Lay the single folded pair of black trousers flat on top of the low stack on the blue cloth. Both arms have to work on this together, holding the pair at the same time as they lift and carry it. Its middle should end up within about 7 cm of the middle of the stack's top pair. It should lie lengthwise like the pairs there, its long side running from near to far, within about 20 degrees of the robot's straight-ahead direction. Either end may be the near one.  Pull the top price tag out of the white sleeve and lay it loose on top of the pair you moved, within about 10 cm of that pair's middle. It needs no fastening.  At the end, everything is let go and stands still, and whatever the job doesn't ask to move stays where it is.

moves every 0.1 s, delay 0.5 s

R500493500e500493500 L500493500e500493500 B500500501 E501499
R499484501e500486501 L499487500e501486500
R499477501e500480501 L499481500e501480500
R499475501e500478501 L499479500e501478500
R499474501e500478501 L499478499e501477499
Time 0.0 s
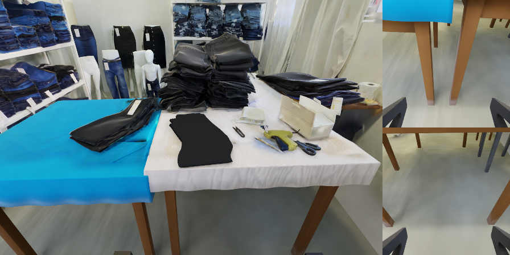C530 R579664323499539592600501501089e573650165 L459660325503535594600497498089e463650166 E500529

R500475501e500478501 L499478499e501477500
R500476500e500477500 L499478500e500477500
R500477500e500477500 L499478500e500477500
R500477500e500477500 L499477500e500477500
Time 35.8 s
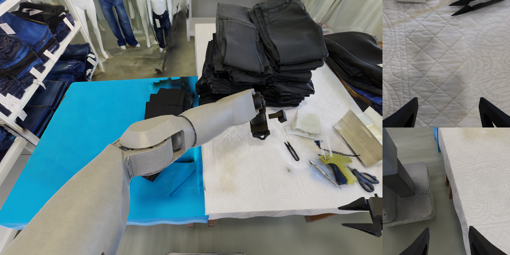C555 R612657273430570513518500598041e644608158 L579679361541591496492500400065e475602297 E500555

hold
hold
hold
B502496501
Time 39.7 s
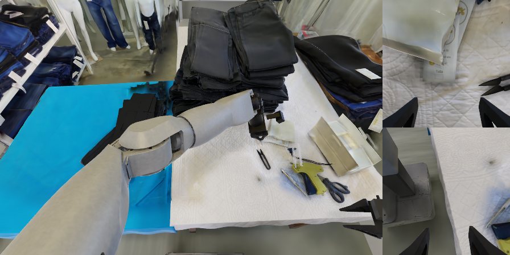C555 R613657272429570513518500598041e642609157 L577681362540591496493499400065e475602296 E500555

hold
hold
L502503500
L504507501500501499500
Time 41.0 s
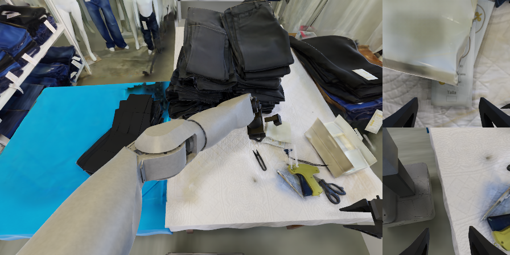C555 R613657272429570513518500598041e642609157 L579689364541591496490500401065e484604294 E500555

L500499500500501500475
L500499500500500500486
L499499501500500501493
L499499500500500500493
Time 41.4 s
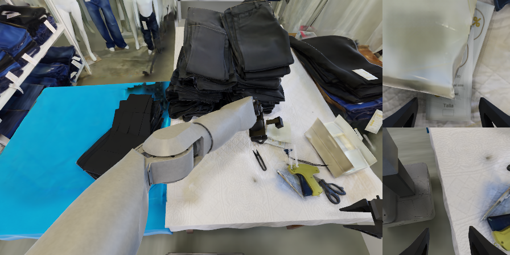C555 R613657272429570513518500598041e642609157 L580692363541591495489500401065e487604293 E500555

L500498501500500500493
hold
L501498500
hold
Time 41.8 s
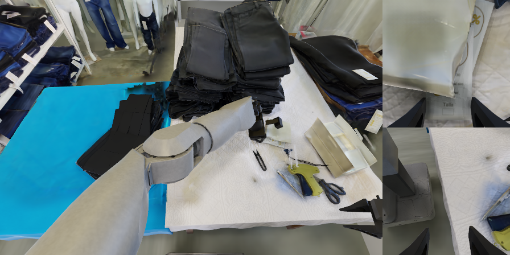C555 R613657272429570513518500598041e642609157 L580692363542591495488500401048e487604293 E500555

hold
L494499497
L488499494
L477498490
L465500489
L458502489
L459502488
L464498488
L466494488
L461481495
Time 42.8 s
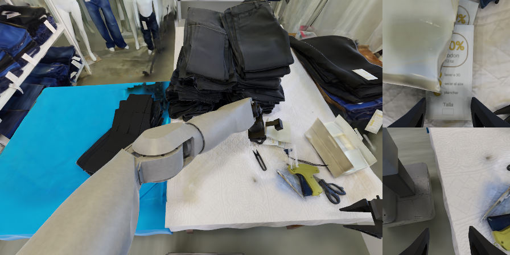C555 R613657272429570513518500598041e642609157 L577690360542591494487500401048e479605293 E500555

L456469502e450491498
L445462508e444487497
L438460512
L431469508
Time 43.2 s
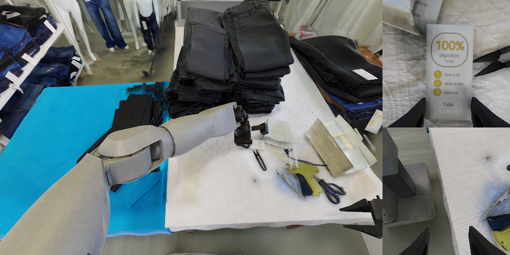C555 R613657272429570513518500598041e642609157 L562691355541591495488500401048e459607293 E500555

L427475507
L425484504
L423489503501498500490
L423492502e448491474
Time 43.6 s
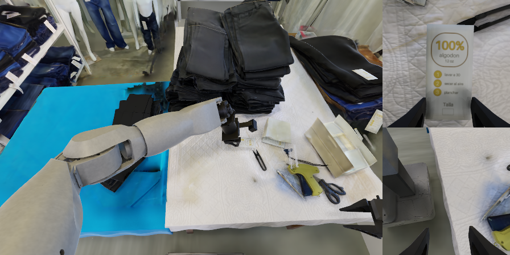C555 R613657272429570513518500598041e642609157 L547681353542591493487499401048e441605292 E500555

L423492501e452492472
L425493502
L426499497
L427498497
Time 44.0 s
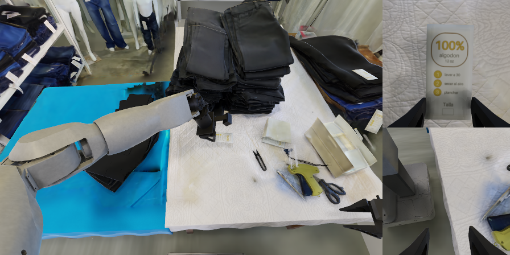C555 R613657272429570513518500598041e642609157 L521674355541591494488499401048e420599288 E500555

L428495499500498501490
L427494499
L428493500e472491473
L428493501e476493474
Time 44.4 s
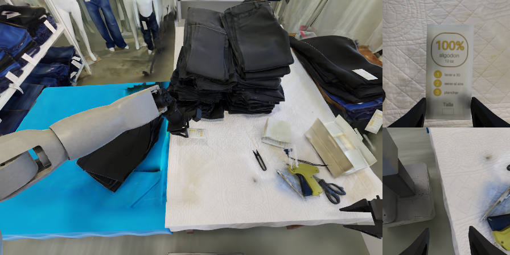C555 R613657272429570513518500598041e642609157 L492670357541591496489500401048e402594279 E500555

L428498500
L436507495
L446510496
L462511498
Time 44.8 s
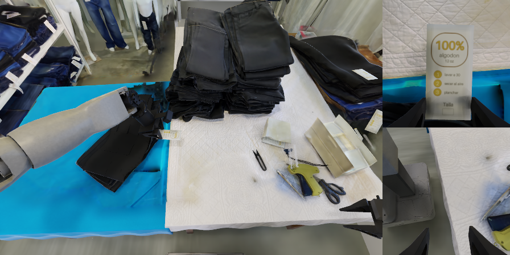C555 R613657272429570513518500598041e642609157 L465669356541591495489500401048e389589269 E500555

L472513498
L479516497
L479518497
L479520497
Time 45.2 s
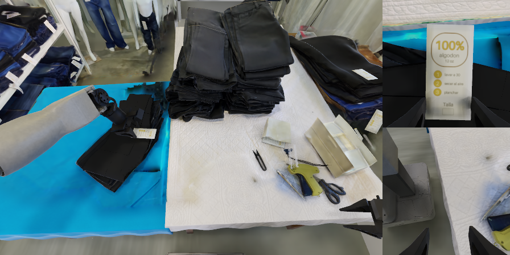C555 R613657272429570513518500598041e642609157 L439669357540591497491500400048e382587262 E500555

L480521498
L486518498e504510497
L491514498e504510498
L498508498
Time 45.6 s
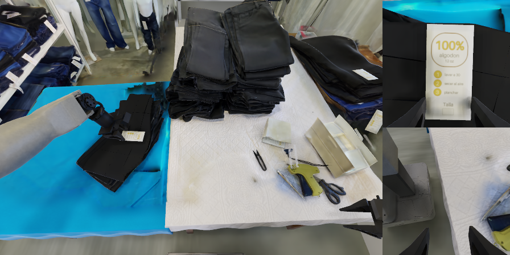C555 R613657272429570513518500598041e642609157 L427674356540591497491500400048e380587259 E500555

L502503498
L503500500
L502499499
L503499499
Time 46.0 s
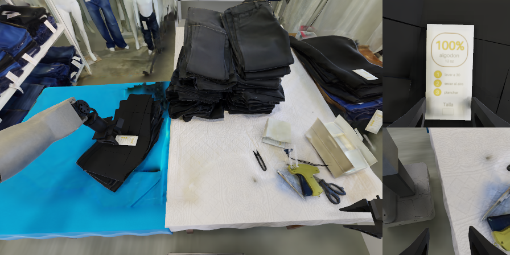C555 R613657272429570513518500598041e642609157 L418682356540592497491500400048e381589259 E500555

L502499499
hold
L500499499500499500517
L500499499500499500517
L500499500500500500513
L499498502
L499497502
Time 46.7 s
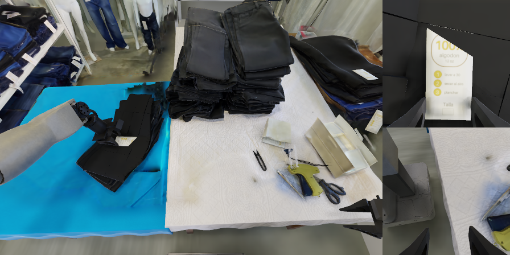C555 R613657272429570513518500598041e642609157 L418683356540591497491500400048e382591259 E500555

L500498501
L500498501
hold
hold
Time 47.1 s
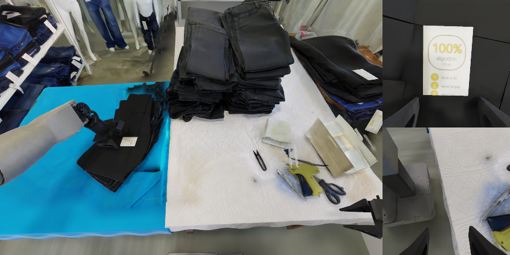C555 R613657272429570513518500598041e642609157 L419684355541591496491500400063e382591258 E500555

L499494500
L499489500
L495476499
L490465499
L478455497
L470453494
L460455487
L456457482
L460462483
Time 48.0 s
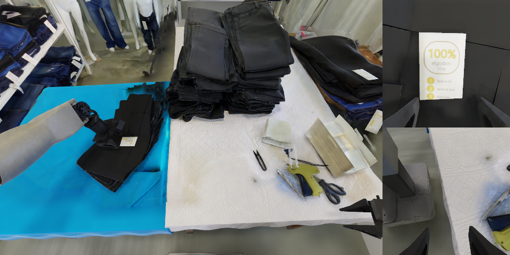C555 R613657272429570513518500598041e642609157 L419680353540591494489498401063e380589257 E500555

L466467486
L478478491
L489485494
L497493497
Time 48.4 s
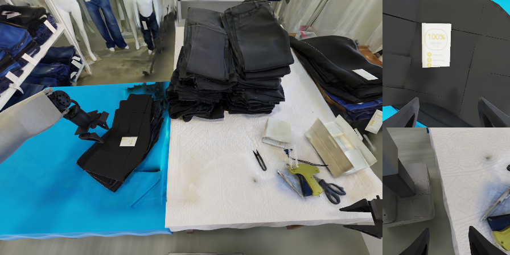C555 R613657272429570513518500598041e642609157 L409664350540591495490499401063e373581251 E500555

L500496499e500502497
L500497501
hold
L501506495
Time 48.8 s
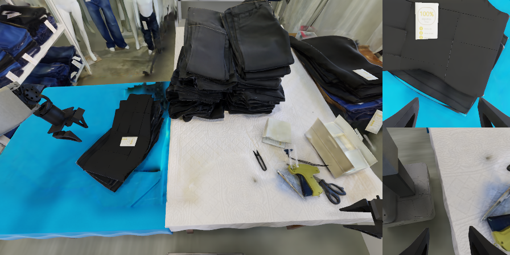C555 R613657272429570513518500598041e642609157 L396653345539592496492499400063e367574243 E500555

L501504497
hold
L501498501
L501497500
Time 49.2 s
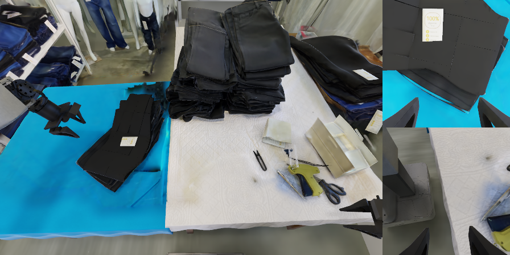C555 R613657272429570513518500598041e642609157 L395649347541591498492502400063e367574242 E500555

L499498500
hold
hold
hold
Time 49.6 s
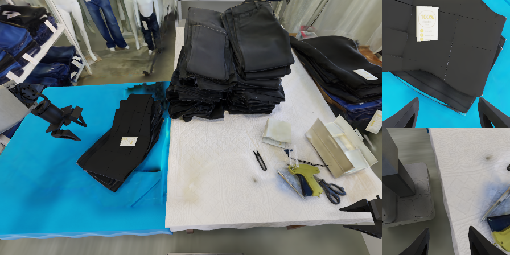C555 R613657272429570513518500598041e642609157 L396652345540591496491500400063e367574242 E500555

hold
hold
hold
hold
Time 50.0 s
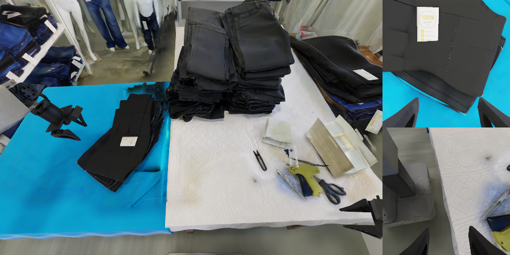C555 R613657272429570513518500598041e642609157 L396651345540591496491500400063e367574242 E500555

hold
hold
hold
hold
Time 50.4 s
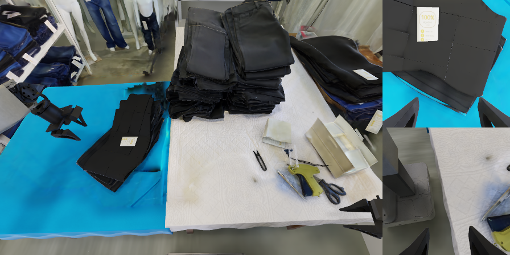C555 R613657272429570513518500598041e642609157 L396651345540591496491500400063e367574242 E500555

hold
hold
hold
hold
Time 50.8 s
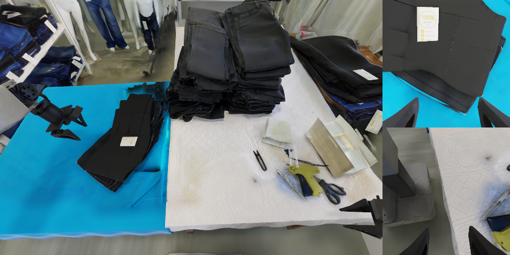C555 R613657272429570513518500598041e642609157 L396651345540591496491500400063e367574242 E500555

done
